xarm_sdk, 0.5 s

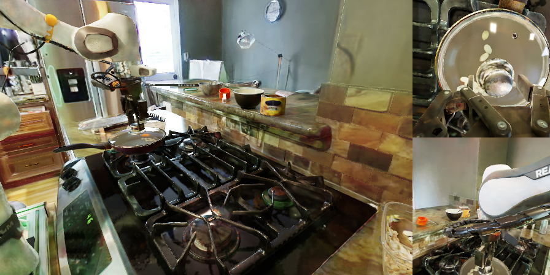R 392 217 139, 1 -1 -100, -17 99 -1, 68. Camera 177 -539 384, 52 77 -36, 83 -56 -2
arm.set_servo_cartesian([392.1, 217.1, 139.0, -179.6, 0.4, -170.4])
arm.set_gripper_position(648)

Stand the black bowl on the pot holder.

arm.set_servo_cartesian([390.5, 218.6, 141.0, -179.9, 0.0, -170.6])
arm.set_gripper_position(653)
